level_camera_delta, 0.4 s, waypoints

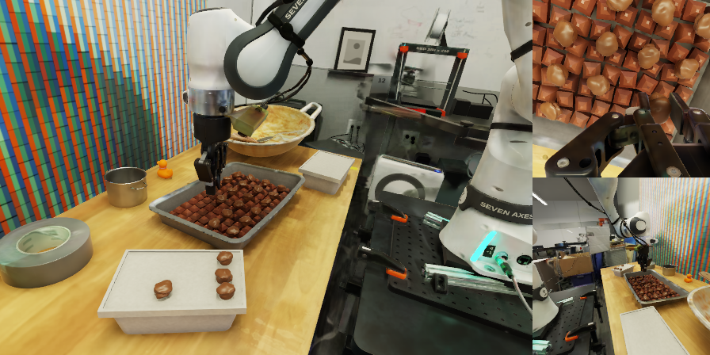R -88 320 598, 3 100 0, -20 0 -98, 21. Camera 414, 4 43 90, 100 -9 0

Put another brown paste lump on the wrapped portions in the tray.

R490531519500508505499
